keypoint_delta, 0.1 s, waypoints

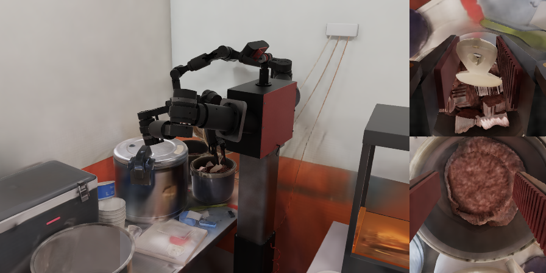R -140 746 2166, 9 99 9, 86 -13 49, 61. L 81 760 1726, 19 97 13, -85 22 -48, 31. Camera 1045, 0 34 94, 100 0 0

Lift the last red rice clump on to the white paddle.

R500500501496501498504499502 L500496498527493515473507485
